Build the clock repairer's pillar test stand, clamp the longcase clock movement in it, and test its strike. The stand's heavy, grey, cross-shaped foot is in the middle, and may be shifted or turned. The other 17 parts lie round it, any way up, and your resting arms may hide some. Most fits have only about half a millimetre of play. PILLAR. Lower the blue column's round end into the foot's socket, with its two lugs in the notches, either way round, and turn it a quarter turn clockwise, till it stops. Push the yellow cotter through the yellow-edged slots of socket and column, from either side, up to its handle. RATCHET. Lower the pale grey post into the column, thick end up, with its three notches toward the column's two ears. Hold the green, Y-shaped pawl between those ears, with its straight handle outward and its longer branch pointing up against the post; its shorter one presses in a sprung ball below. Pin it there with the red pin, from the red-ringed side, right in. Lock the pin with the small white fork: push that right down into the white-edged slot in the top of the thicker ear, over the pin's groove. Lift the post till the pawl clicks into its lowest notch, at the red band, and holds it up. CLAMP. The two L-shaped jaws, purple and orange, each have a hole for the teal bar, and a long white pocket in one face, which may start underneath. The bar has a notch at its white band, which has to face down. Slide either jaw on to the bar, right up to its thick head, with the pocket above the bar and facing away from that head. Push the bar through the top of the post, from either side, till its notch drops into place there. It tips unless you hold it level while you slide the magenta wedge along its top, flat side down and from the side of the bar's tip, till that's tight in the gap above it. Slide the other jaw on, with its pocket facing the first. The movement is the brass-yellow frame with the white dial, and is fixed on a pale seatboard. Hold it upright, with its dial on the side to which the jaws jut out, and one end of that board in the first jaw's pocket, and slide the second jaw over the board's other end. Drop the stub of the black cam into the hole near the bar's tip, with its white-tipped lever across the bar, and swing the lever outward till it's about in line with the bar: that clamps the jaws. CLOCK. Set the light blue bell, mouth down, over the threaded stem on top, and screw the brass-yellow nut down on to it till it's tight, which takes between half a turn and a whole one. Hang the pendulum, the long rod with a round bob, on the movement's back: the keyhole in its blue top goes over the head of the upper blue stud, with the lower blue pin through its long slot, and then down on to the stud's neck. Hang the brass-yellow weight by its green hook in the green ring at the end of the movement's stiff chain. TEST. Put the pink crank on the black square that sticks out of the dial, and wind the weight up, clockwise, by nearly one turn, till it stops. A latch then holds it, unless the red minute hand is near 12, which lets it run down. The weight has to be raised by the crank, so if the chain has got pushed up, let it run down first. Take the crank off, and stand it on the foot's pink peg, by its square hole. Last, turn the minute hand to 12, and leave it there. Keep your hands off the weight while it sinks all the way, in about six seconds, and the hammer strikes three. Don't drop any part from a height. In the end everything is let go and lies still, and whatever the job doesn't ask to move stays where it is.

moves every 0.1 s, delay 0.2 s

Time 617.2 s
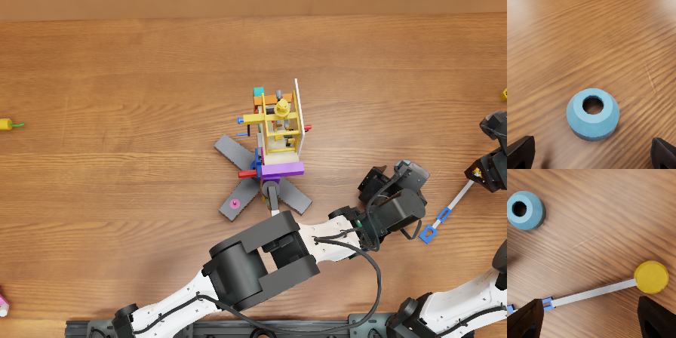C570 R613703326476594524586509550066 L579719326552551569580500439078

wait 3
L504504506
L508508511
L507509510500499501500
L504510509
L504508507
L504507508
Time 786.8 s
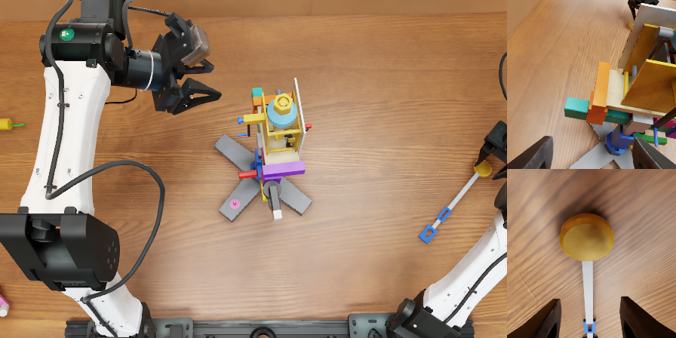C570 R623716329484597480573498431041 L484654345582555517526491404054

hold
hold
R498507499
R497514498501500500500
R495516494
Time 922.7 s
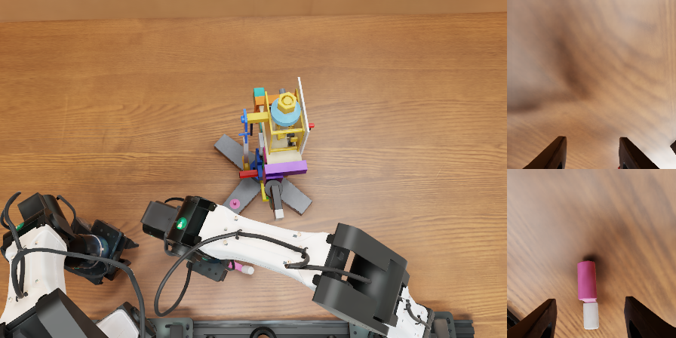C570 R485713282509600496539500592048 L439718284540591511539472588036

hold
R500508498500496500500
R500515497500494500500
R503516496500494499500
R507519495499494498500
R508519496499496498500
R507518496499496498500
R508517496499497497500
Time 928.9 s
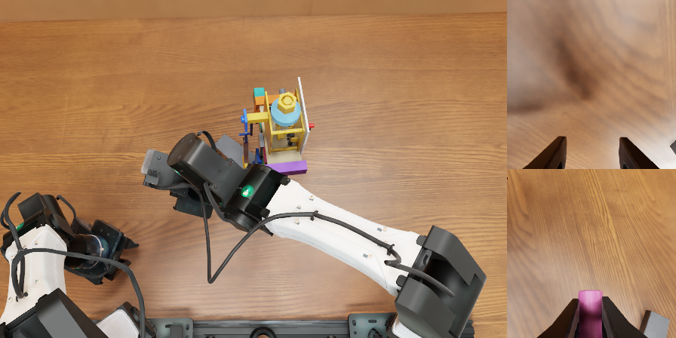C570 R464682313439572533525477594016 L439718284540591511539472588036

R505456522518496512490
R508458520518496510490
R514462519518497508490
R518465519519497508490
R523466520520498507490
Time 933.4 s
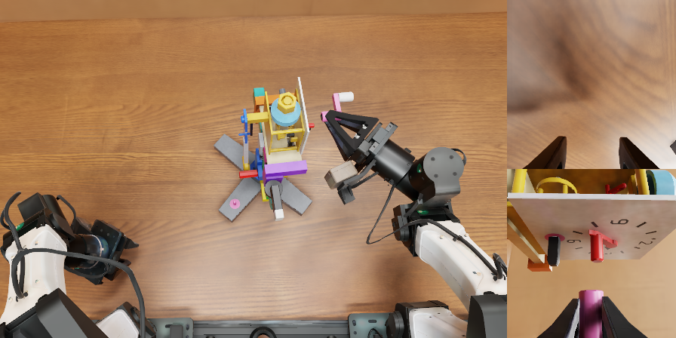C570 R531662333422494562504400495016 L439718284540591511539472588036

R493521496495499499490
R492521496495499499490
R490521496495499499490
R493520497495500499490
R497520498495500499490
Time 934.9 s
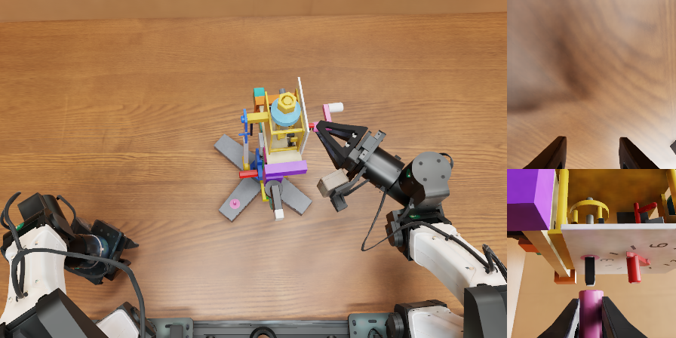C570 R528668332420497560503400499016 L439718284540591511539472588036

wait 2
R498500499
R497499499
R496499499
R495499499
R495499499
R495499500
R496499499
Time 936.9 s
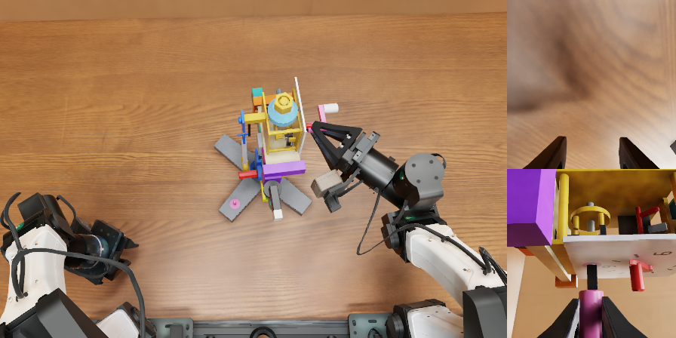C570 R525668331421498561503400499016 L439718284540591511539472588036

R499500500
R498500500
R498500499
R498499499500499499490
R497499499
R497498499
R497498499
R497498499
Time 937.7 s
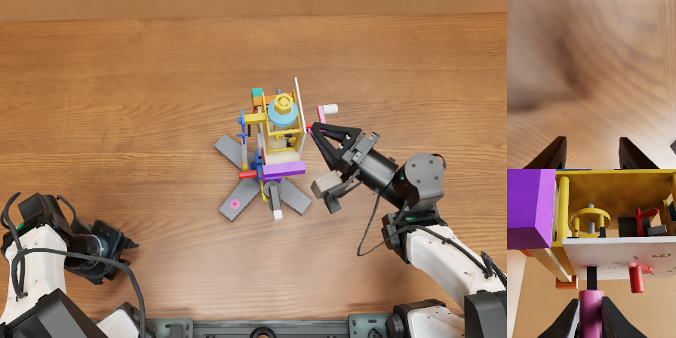C570 R525668331421498561502400500016 L439718284540591511539472588036

R497498500
R497498500
R497499501
R497499501
R497499501
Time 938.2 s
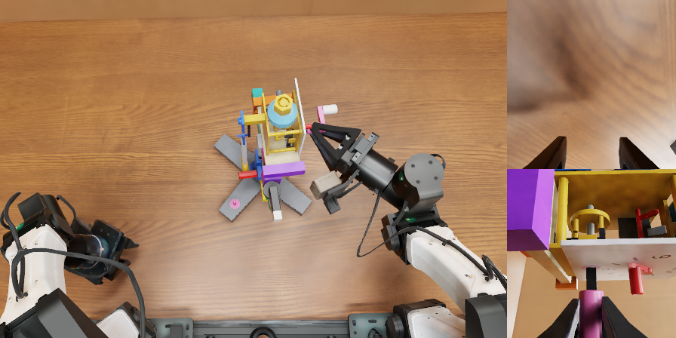C570 R525668331421498561502400500016 L439718284540591511539472588036

R497499501
R499499502
R501499503
R501499503
R502499503
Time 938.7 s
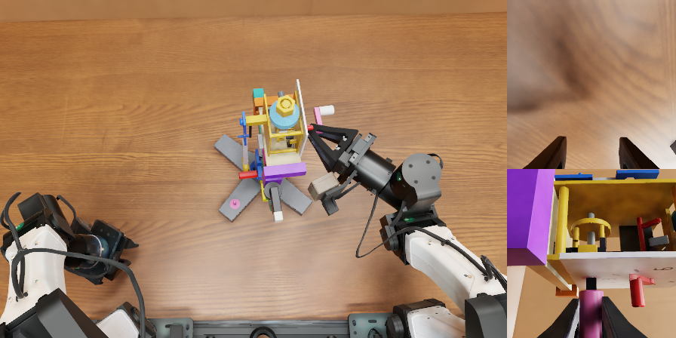C570 R524668330420499560501400500016 L439718284540591511539472588036

R502499502
R502499502
R502498502
R502498501
R501498501
hold
R499499500501502501490
R498500499501503502490
R497501499501503502490
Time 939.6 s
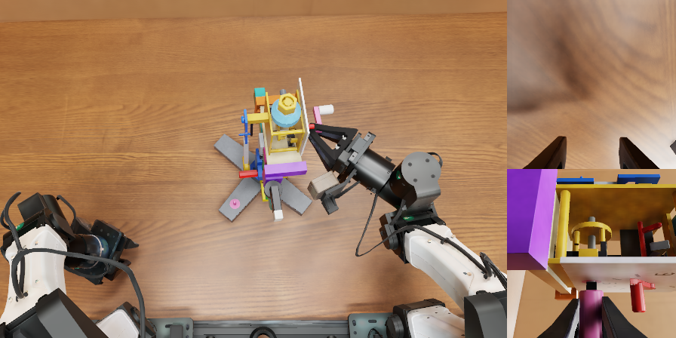C570 R523668330420499560501400500016 L439718284540591511539472588036

R496502499500503502490
R499503499499503501490
R501504499498503501490
R502504498498502501490
R502504498
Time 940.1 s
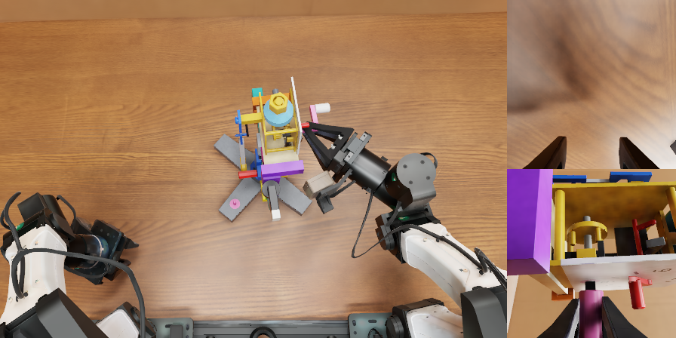C570 R522667331420497560502400497016 L439718284540591511539472588036

R502504498
R502504498
R501503498
R500502498
R500501498
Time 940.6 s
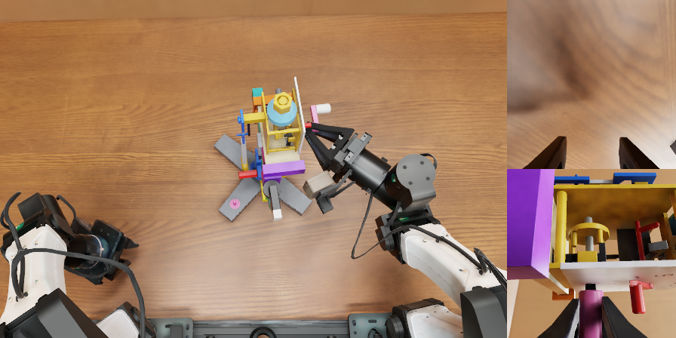C570 R522667331421497561503400498016 L439718284540591511539472588036

R500501498
R500501498
R500501498
hold
hold
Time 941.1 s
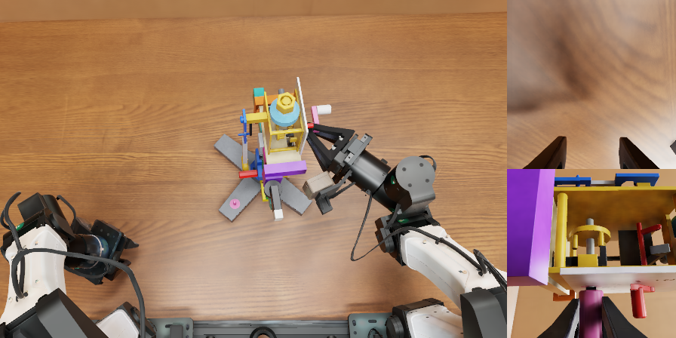C570 R522668331422497562503400499016 L439718284540591511539472588036

hold
hold
hold
hold
R501501501
R502502503498500500490
R502501503
R501501502
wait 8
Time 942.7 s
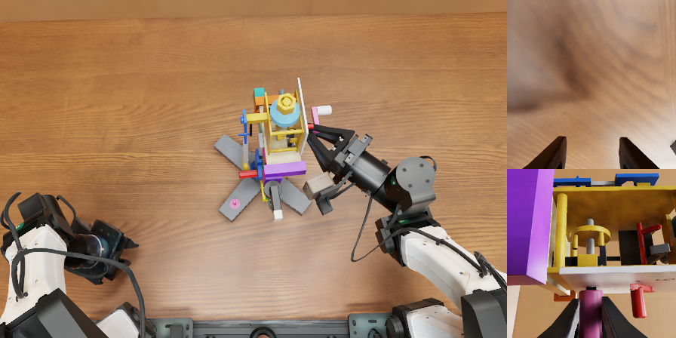C570 R522668330422497562503400499016 L439718284540591511539472588036

hold
hold
R501500500500500500520
R501500500501501500520
R501499500501501500515
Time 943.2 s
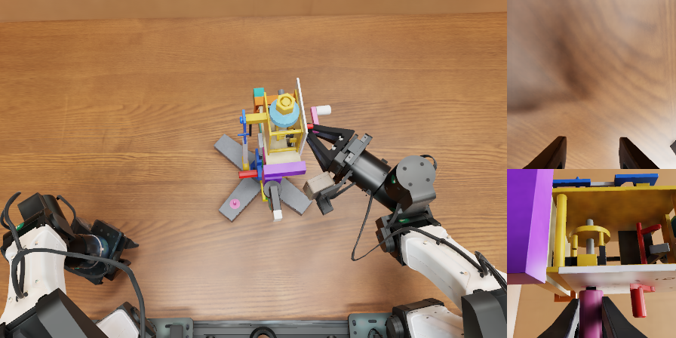C570 R522668330421497561503400500016 L439718284540591511539472588036

R502498501
R502498501
R502498501
R503498500
R504498499
R514498491
R523499483
R531497485501496500514
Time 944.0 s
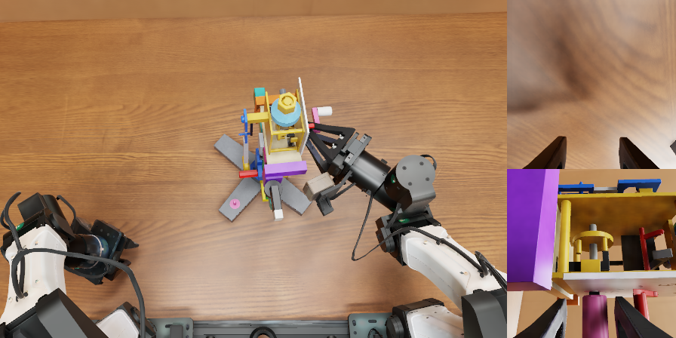C570 R522668330421498561503400501034 L439718284540591511539472588036

R532497491500489499514
R526501502499483498506
R516500507500480498500
R509498509502480499500
R507495506504483499500
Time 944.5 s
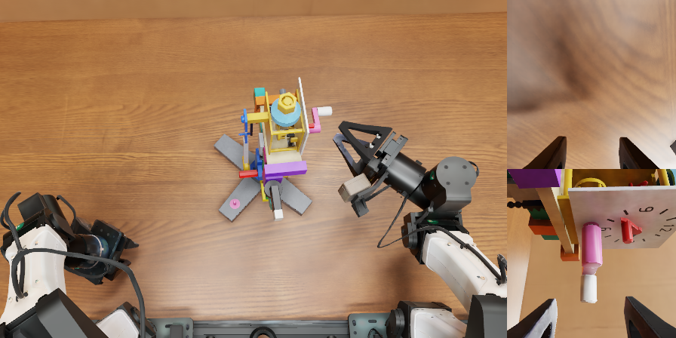C570 R537669330419499559503400502047 L439718284540591511539472588036

R504496503503487499500
R498495502502490499500
R494495503502493499500
R493496505502495499500
R491498506502496499500
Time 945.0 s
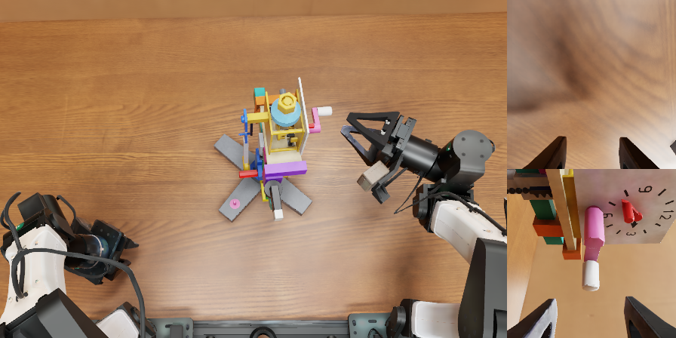C570 R540668334411499545502400501047 L439718284540591511539472588036

R491498507502496499500
R489498507502496499500
R490498506502496499500
R492498504502497500500
R494498503
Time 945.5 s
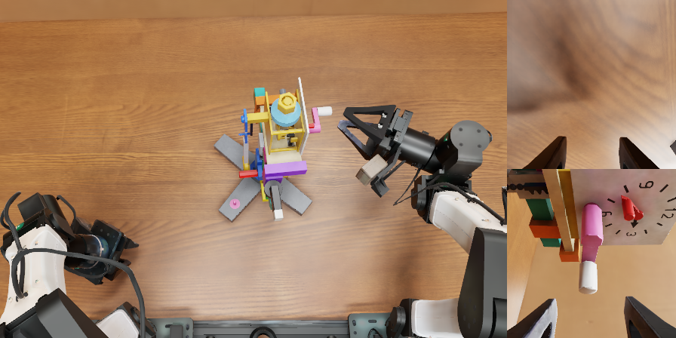C570 R538668336409499542502400501047 L439718284540591511539472588036

R495497502
R496497501
R496496501
R496496501
R496497501
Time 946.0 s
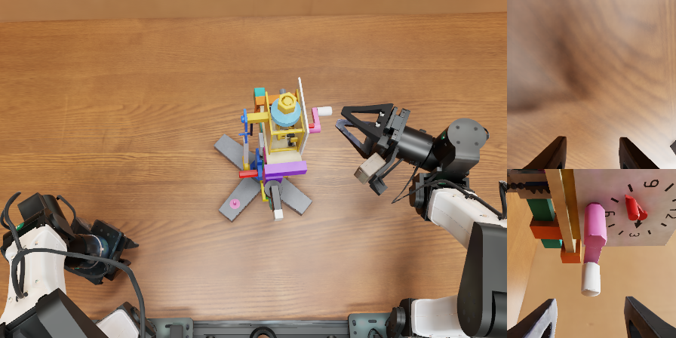C570 R537669336409499541502400501047 L439718284540591511539472588036

R498498501
hold
hold
hold
hold
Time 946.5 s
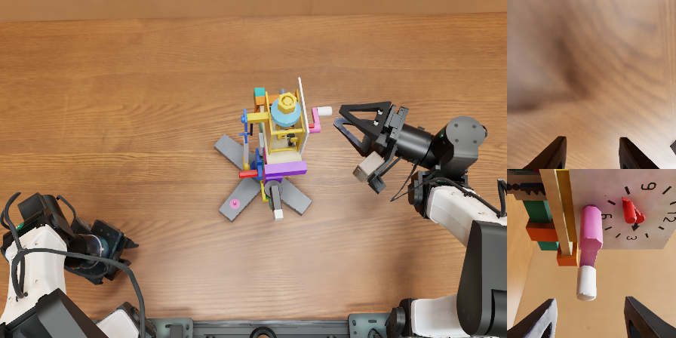C570 R537668337408498540502400500047 L439718284540591511539472588036

R494502503
R490503505499499500500
R492503505
R494502507
R494502507
R493502507
R494502507499503500500
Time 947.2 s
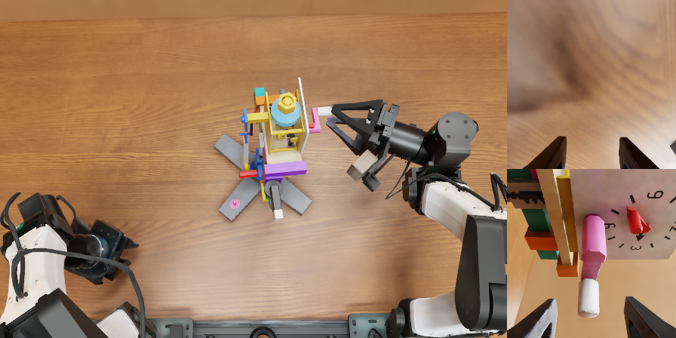C570 R533668337407498536502400500047 L439718284540591511539472588036

R495501508499503500500
R495501508499503500500
R497502507499503500500
R499503506499503500500
R501503505499503500500
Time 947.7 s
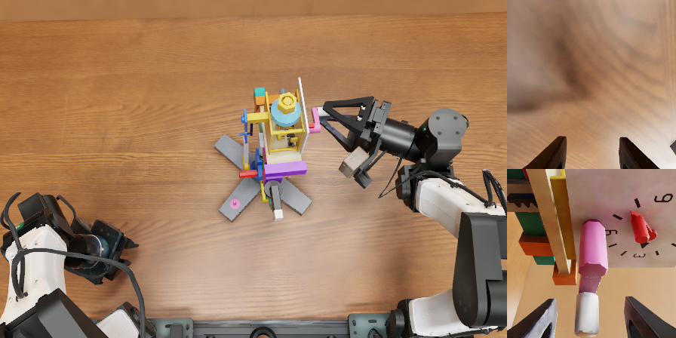C570 R529668339407498536502400500047 L439718284540591511539472588036

R502502504499503500500
R501501504
R501501503
R501501503
R501501502
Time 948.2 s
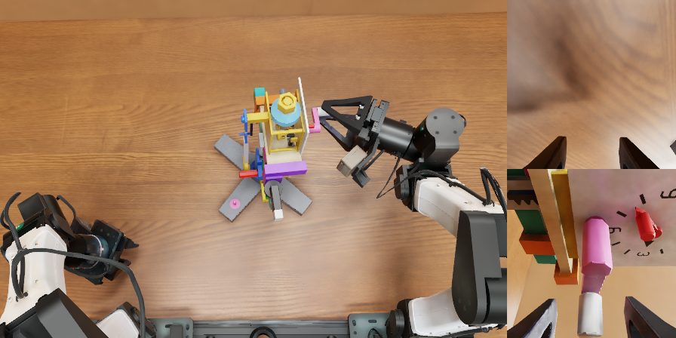C570 R529669339407498537502400500047 L439718284540591511539472588036

hold
hold
hold
hold
R500500499500500500460
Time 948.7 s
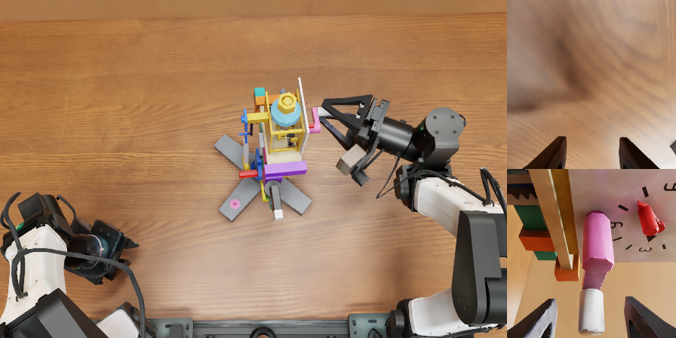C570 R529669340408498539502400501047 L439718284540591511539472588036

R500500499501500500460
R500500499501500500476
R500500499500500500487
R500500499500500500487
R500500499500500500487
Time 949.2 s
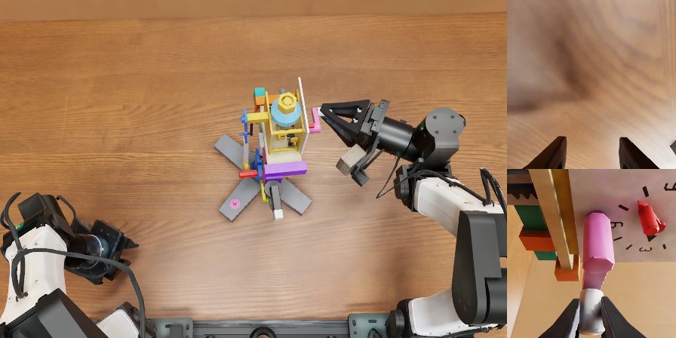C570 R529669340408498539502400501015 L439718284540591511539472588036

R500505497
R500510496501500500490
R501516492
R501524488
R502523484496500500490
R503522481496499500490
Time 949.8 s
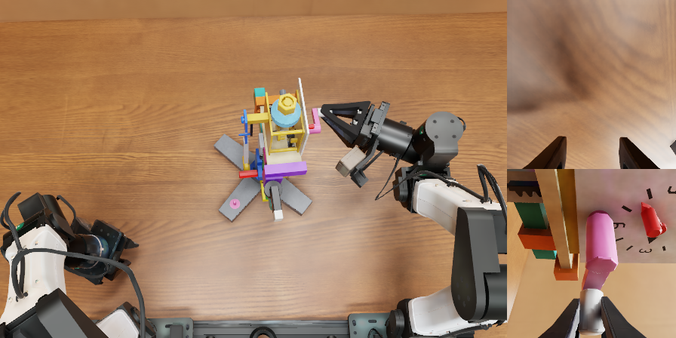C570 R530669340408496539502400496015 L439718284540591511539472588036

R503518477496499500490
R502514474496497500490
R502508473496497500490
R503501473497497500490
R503495474498497500490
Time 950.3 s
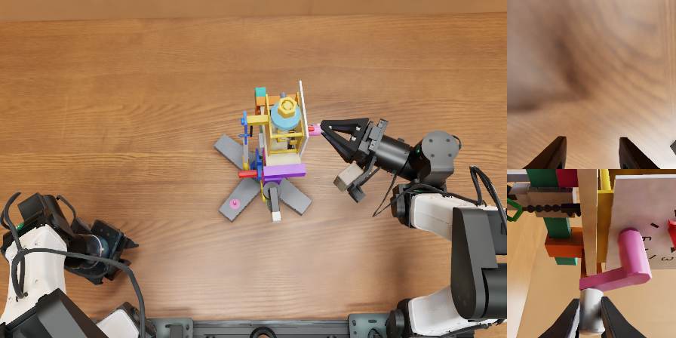C570 R530675334409497541502400499015 L439718284540591511539472588036

R504489475
R504483477501497500490
R504478480503497500490
R504474485504498500490
R504472490505499500490
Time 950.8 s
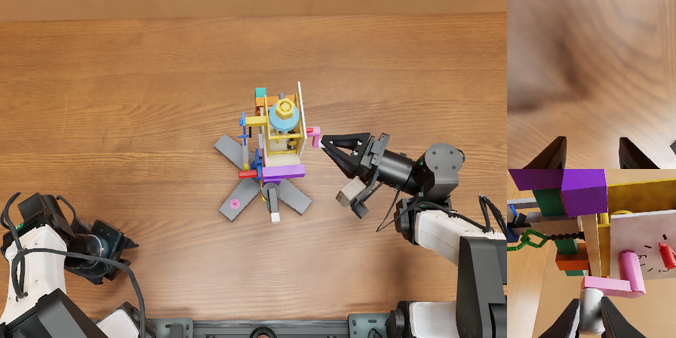C570 R530675327408500540502400505015 L439718284540591511539472588036

R504472495504499500490
R503472501504499500490
R502471506505499500490
R502471510505499500490
R501474513505499500490
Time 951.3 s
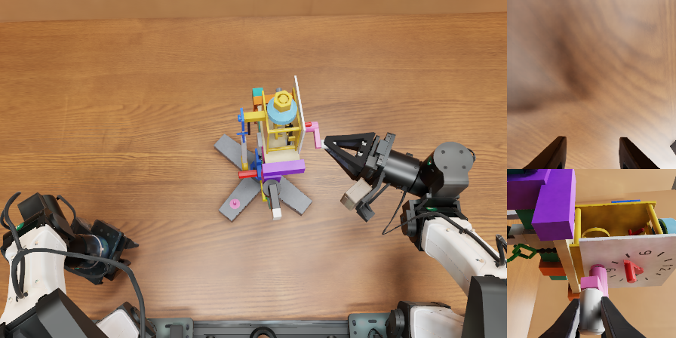C570 R530668325408500539502400505015 L439718284540591511539472588036

R500477515504500501490
R500482518503501501490
R501489521
R502493518
R502498518
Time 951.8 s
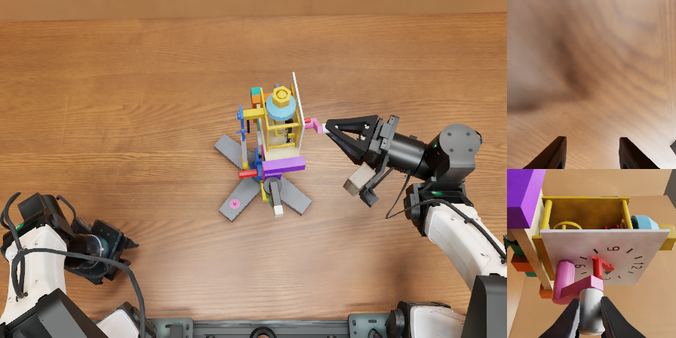C570 R530661329407499537502400501015 L439718284540591511539472588036

R501501518499503501490
R501503518499503500490
R501505514498503500490
R501507512498503500490
R501509512498503501490
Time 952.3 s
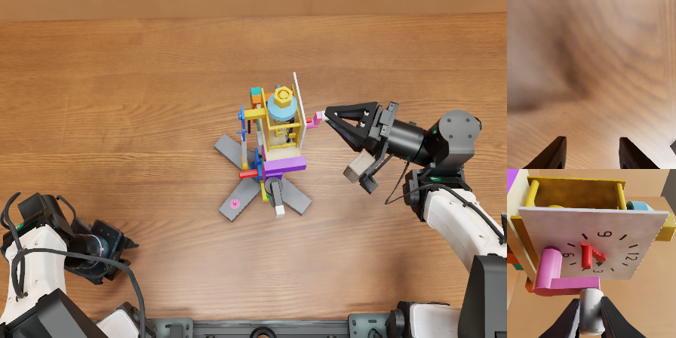C570 R530660334407498536502400498015 L439718284540591511539472588036

R501511513498503501490
R501513513496503500490
R501512511495503500490
R501510508496502500490
R500508505497502500490
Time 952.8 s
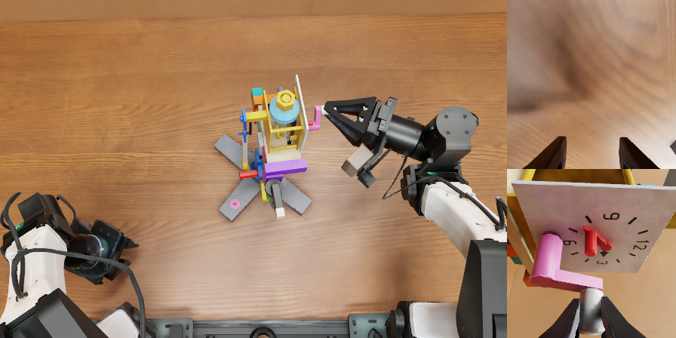C570 R530661337407497537502400497015 L439718284540591511539472588036

R500506503
R500506503
R500506503
R500506503
R500506502
R500505502
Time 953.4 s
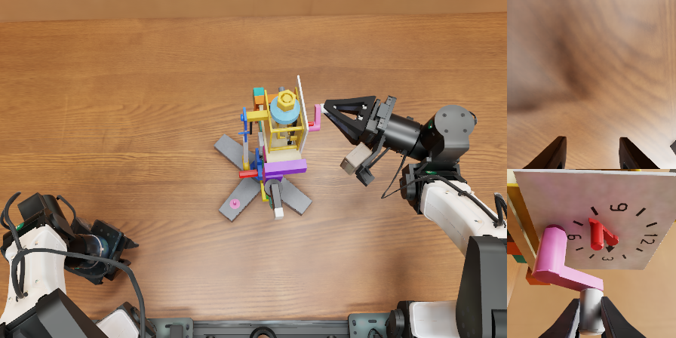C570 R530661338408497538502400498015 L439718284540591511539472588036

R500505501
R500504501
R501504501
R501504501
R501504500
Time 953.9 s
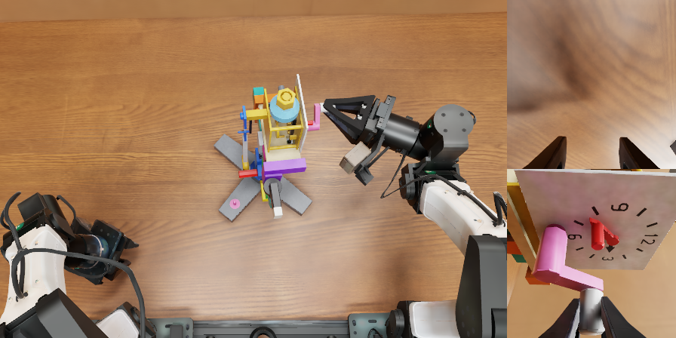C570 R530662338408497539502400499015 L439718284540591511539472588036

R501503500
R501503500
R501503500
R501503500
R501503500
R500503500
R500503500
R501502499
R502501497498500500490
R502499495
R502498494
R502497492
R502496491
R503495489
R502495488
R501495488
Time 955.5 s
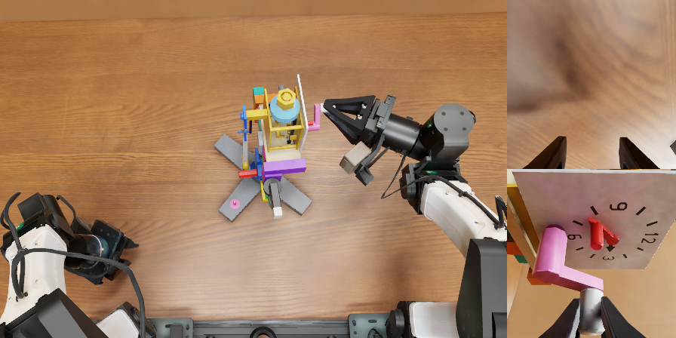C570 R530662338408498539502400501014 L439718284540591511539472588036

R501495490
R501495490
R501495490
R501495490
R501495492
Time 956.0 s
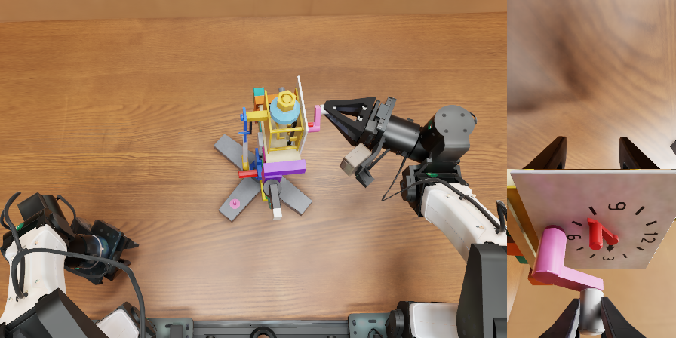C570 R530662337408499540502400501015 L439718284540591511539472588036

R501496494
R500497495
R500497496
R499497496
R499497497
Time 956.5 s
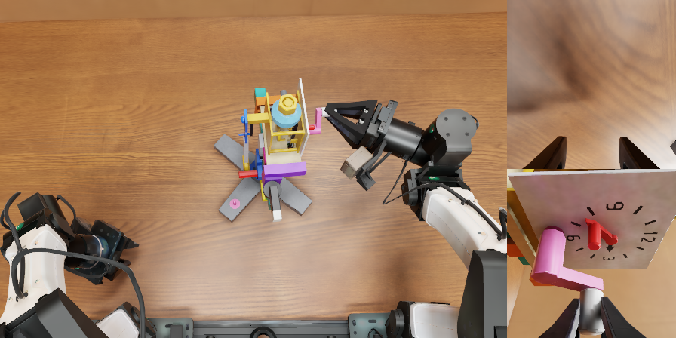C570 R530661336408499540502400502015 L439718284540591511539472588036

R500498498
hold
hold
hold
hold
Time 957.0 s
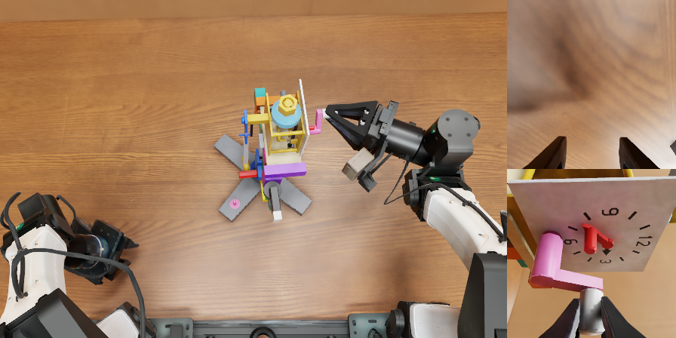C570 R530661335408498539502400501015 L439718284540591511539472588036

R502499500
R504499500
R505499500
R507499501
R508500502
R507500503
R505500503
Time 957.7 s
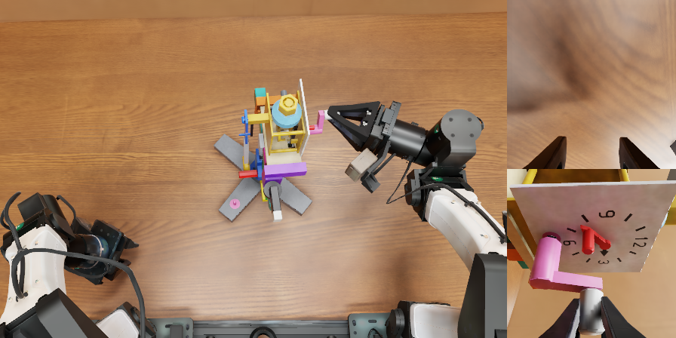C570 R531661334407498537502400502015 L439718284540591511539472588036

R504500503
R503500503
R503500503
R503500503
R503500503
R502500503
R501500502
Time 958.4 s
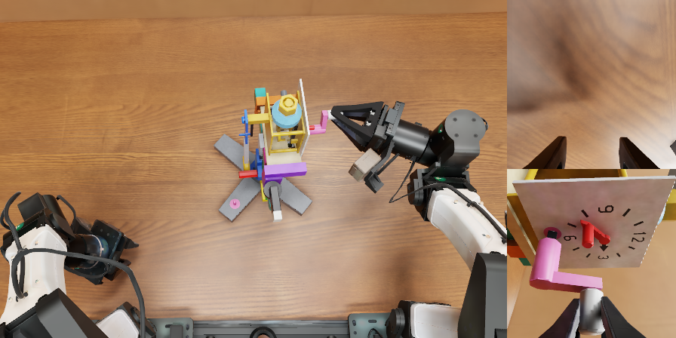C570 R532661334407498538502400502015 L439718284540591511539472588036

R501500502
R501500502
R500500502
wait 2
R506500502
R511501502
R510501501
R508500500
R507499499
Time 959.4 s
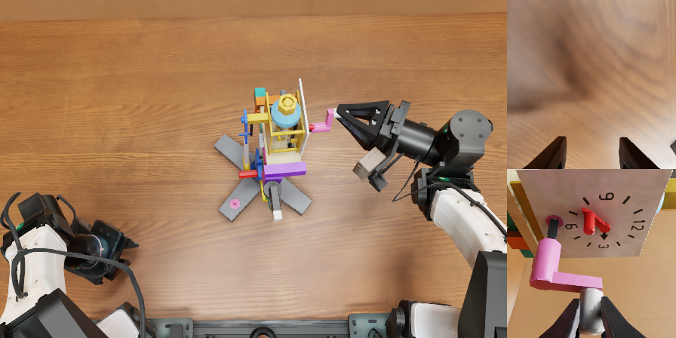C570 R535661335408498540503400502015 L439718284540591511539472588036

R508499500
R508499500
R507498500
R507497500
R506496500
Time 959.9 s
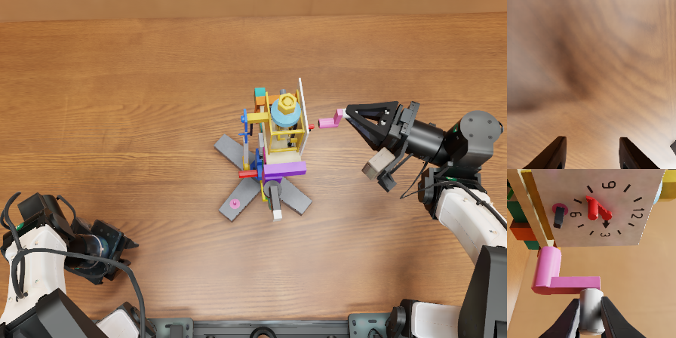C570 R539662336408499540502400502015 L439718284540591511539472588036

R503496501
R501496501
R500495501
R500495501
R500495502
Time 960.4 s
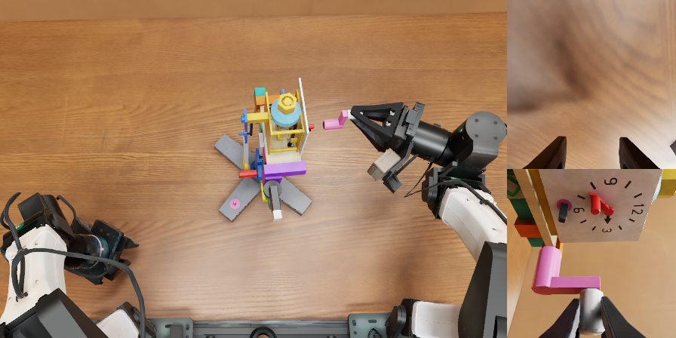C570 R541662335408499540502400502015 L439718284540591511539472588036

R500495502
R500495502
R500494502
R500495502
R500497501
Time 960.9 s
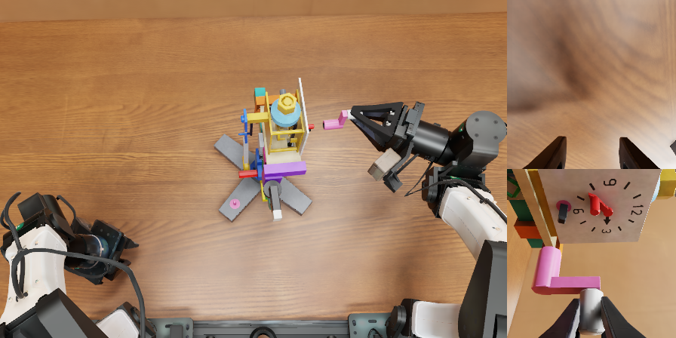C570 R541662335408499539503400502015 L439718284540591511539472588036

hold
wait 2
R498491514499505500490
R496482528497511501490
R493465539499517500490
R491453543502521499490
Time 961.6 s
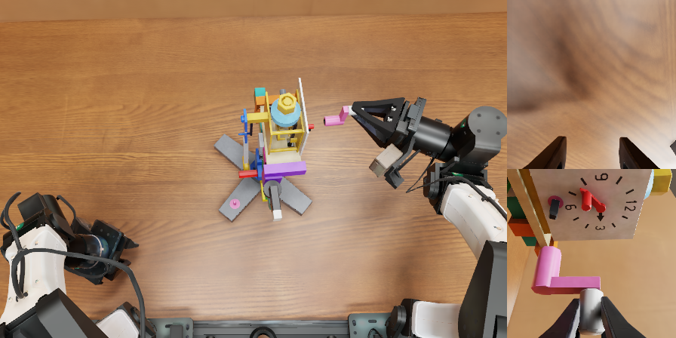C570 R541660338408499540503400503015 L439718284540591511539472588036

R483442537506521498490
R476435529509520497490
R465436517509517497490
R461438508509515497490
R458442500508513497490
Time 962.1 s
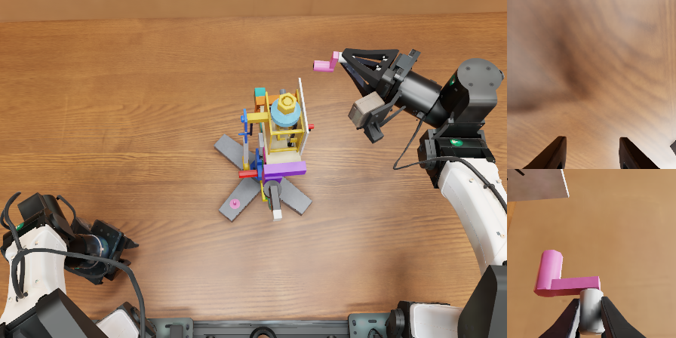C570 R533643352418501557503400506015 L439718284540591511539472588036

R458444495507512496490
R461455491505511496490
R465463489505510495490
R468470489504510495490
R481477492504508496490
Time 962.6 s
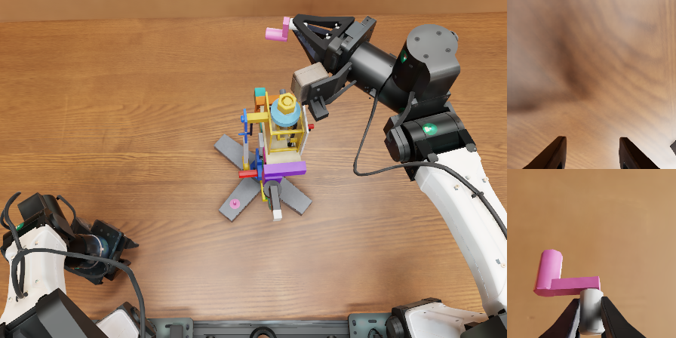C570 R513625352423504563499400504015 L439718284540591511539472588036

R480485492502507494490
R474497491498506492490
R463499488497505490490
R474500493499505493490
R477506494499505491490
